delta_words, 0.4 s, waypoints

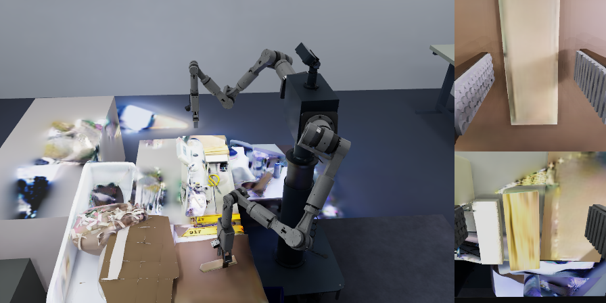R -181 1152 1963, -2 100 1, -13 -1 99, 81. L -19 1334 1140, -7 100 -3, -32 0 95, 60. Camera 1365, 0 56 83, 100 0 0

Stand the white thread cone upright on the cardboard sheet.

R right 0 L left 1 up 69 near 2 tipaway 0 open 1
